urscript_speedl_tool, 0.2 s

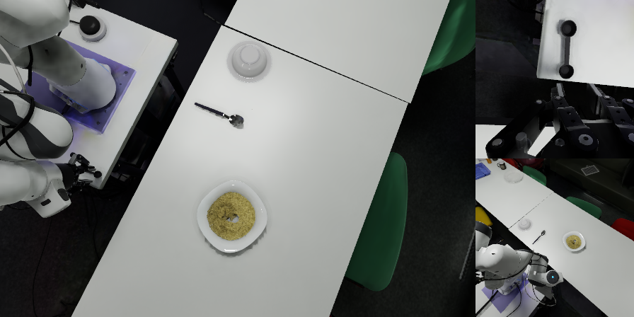R -458 737 58, 1 99 13, 26 -13 96, 34. Camera 829, 0 99 15, 100 0 0

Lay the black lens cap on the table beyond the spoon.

speedl(in_tool([0.000, 0.000, 0.001, -0.01, 0.01, 0.00]), a=5)
rq_move(157)
